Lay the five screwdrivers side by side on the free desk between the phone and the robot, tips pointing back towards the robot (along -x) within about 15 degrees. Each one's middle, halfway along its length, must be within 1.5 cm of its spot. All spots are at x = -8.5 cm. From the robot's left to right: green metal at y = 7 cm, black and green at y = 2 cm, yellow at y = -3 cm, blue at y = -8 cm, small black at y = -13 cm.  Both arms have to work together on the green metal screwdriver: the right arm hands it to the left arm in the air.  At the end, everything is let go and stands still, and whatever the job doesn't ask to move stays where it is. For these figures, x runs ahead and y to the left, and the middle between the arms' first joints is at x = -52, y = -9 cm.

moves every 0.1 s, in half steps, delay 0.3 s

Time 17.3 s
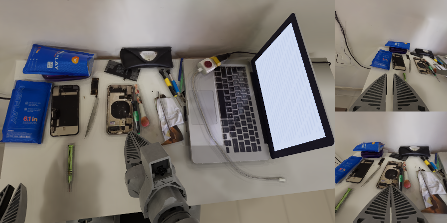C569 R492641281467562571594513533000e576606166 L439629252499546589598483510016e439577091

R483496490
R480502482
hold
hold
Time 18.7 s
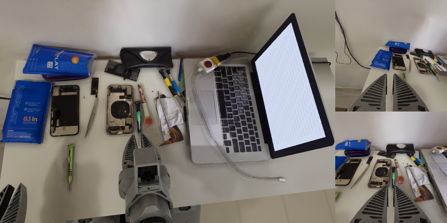C569 R500641283490566574599501513015e553606157 L439629252499546589598483510016e439577091

R496504496
hold
hold
hold
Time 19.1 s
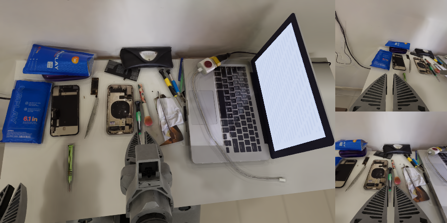C569 R502640284492566574599500511015e549605157 L439629252499546589598483510016e439577091

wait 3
R496506516
R495514534
R496520542
R496522538e483496508
R499524526e480494496
R491526509
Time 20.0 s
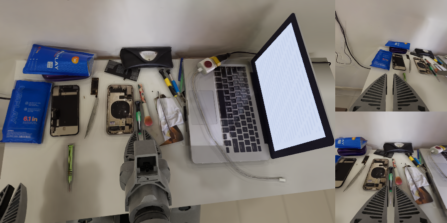C569 R501643286492567574599499512015e549605159 L439629252499546589598483510016e439577091

R498520504
R502512502
R500506502e485496485
Re481494484
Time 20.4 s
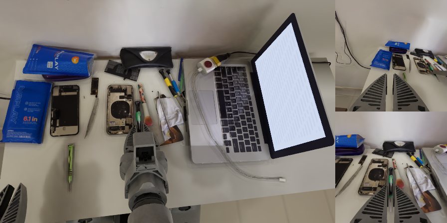C569 R500648291492567574599499511015e547605160 L439629252499546589598483510016e439577091

R494504495498498504485
R500502498500500502485
R500502498500500500492
R498502498500500500492
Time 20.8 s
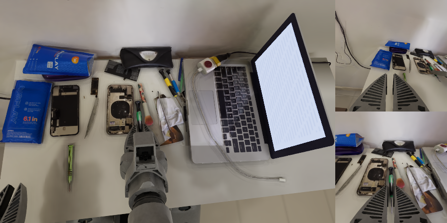C569 R501649292492566574599499511015e545604159 L439629252499546589598483510016e439577091

R498502498500500500492
R499484494
R499468492
R496474496e490496499 Le500500500
R499472494
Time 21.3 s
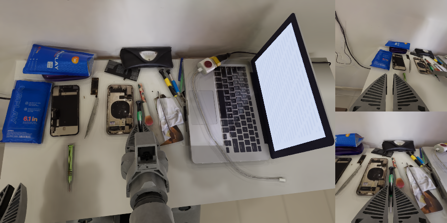C569 R501649292492566574599500511009e545604158 L439629252499546589598483510016e439577091

R500478496e498500502 Le500500500
R501470494
R502476498
R500486504
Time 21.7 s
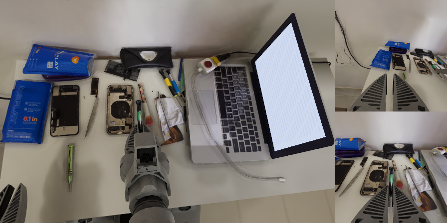C569 R501645290492567574599499512009e543603158 L439629252499546589598483510016e439577091

R500494504
R502494504
R502496504
R502496504
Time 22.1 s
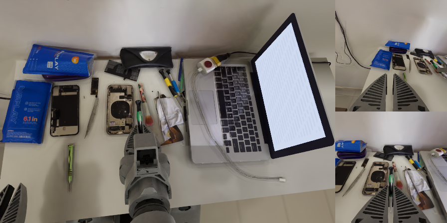C569 R501641289492567574599500512009e542603158 L439629252499546589598483510016e439577091

R500496504
R500496502
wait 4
R479494492502496504492e510504497
R427486465505488515492e538510486
R375486420504480524492e567516470
R371506375497478528492e586514462
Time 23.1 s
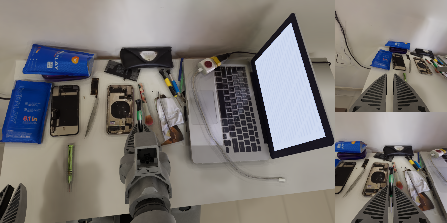C569 R500641289491566574599501512009e544603158 L439629252499546589598483510017e439577091

R399526362488482525492e586508464
R446530394487488515492e561504476
R484518454493496505492e529500489
R497508486
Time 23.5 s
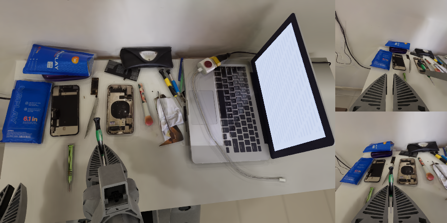C569 R475639270469563571595519525009e554606154 L439629252499546589598483510017e439577091

R499504494
R497504494
R497504494
R499504494
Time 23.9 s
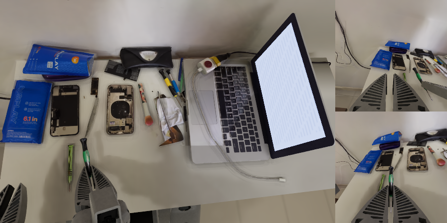C569 R471641262464564567593525527009e561606151 L439629252499546589598483510017e439577091

R498504496
R498502496
hold
hold
hold
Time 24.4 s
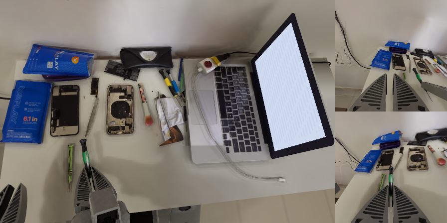C569 R471641261463564567593525527009e561606151 L439629252499546589598483510017e439577091

hold
R500514500502502496492
R502528500503504494492
R506532505501506494492e474492473
R504528504500504496492e465490466
R496522496
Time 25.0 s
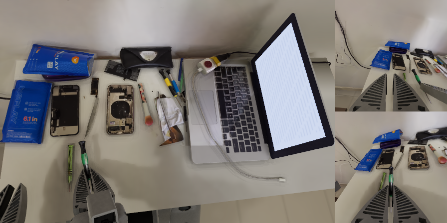C569 R470642260464565567593524527009e561606151 L439629252499546589598483510017e439577091

R500514498
R504506504500502498514
R503502506500502500510
R504498504502500500508
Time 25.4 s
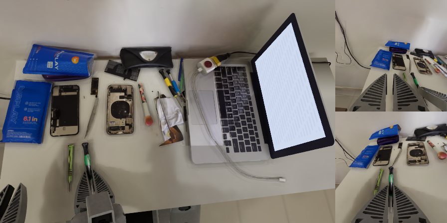C569 R470648260467565568594521525008e557605146 L439629252499546589598483510017e439577091

R504498504
R504498504
R504498504
hold
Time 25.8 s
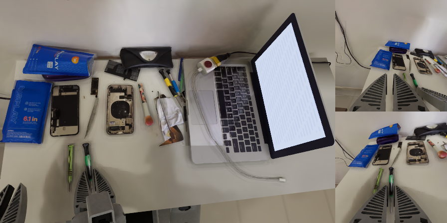C569 R470649260468566568595521525017e557605146 L439629252499546589598483510017e439577091

hold
hold
hold
R505474507
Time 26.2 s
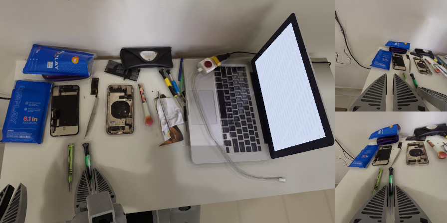C569 R471649260468565568595521525017e557605146 L439629252499546589598483510017e439577091

R507446511
R528454541500496496500e470500523
R551474575503492494500e479506546
R556486586503490494500
R556492586503488492500
R562494590505488492500
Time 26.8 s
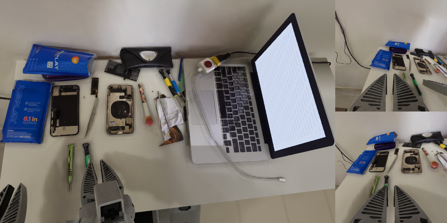C569 R475642265469566569595519525017e554605148 L439629252499546589598483510017e439577091

R563496593505488492500
R565496593503490490500
R565496593503490490500
R565494595505488492500e577482598
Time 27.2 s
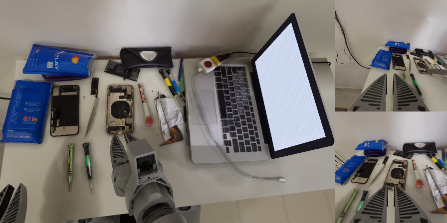C569 R490641285467566568594514532017e559606164 L439629252499546589598483510017e439577091

R571496597505490490500e589472595
R577492600505492490500
R569492595503492492500
R559494580503492492500
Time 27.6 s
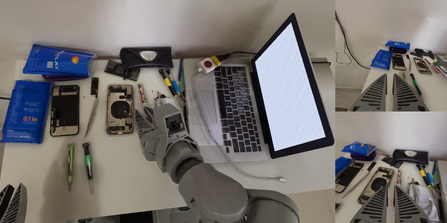C569 R503641303465566566591508540017e570604182 L439629252499546589598483510017e439577091

R553492571505494492500
R539494554505496494500
R530494543e533472533
R514496523e522480522
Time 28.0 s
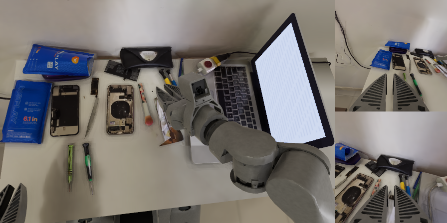C569 R516641320465567565589503545017e582598196 L439629252499546589598483510017e439577091

R513492515
hold
hold
hold
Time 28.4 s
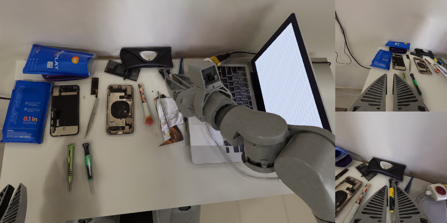C569 R521641326465566566589500546017e588594201 L439629252499546589598483510017e439577091

hold
hold
hold
hold
R491508513500496500500
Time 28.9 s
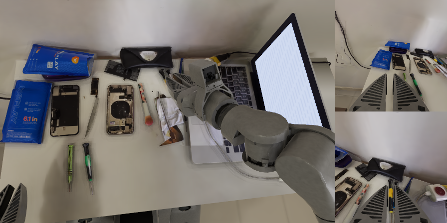C569 R521640327465566566589500546017e588594201 L439629252499546589598483510017e439577091

R483516527498494500500
R489518535
R487518535
R488522521
R493520513
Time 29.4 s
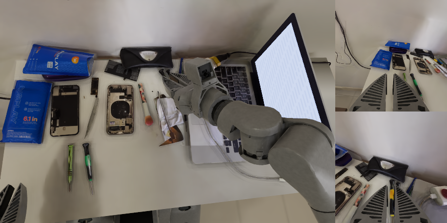C569 R519644329464567564588501548017e587592204 L439629252499546589598483510017e439577091

R497516506
R498510502
R500508500
R500508498
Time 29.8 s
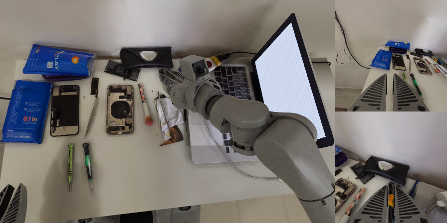C569 R517648333464567565588501548017e584592206 L439629252499546589598483510017e439577091

R500506498500500498483
R500504498500500498483
R500504498500500500488
R502504498500498500488
